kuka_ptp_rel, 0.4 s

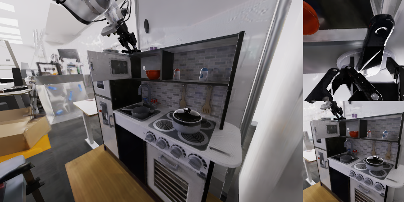R joints -3 15 17 -91 -18 142 23, 772 137 464, 63 2 -78, 3 100 4, 61. Camera 281 -414 324, 75 60 -29, 62 -78 -1

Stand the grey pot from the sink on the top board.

PTP_REL {A1 -2.95, A2 -9.40, A3 -0.02, A4 -9.08, A5 5.63, A6 4.14, A7 -4.75}
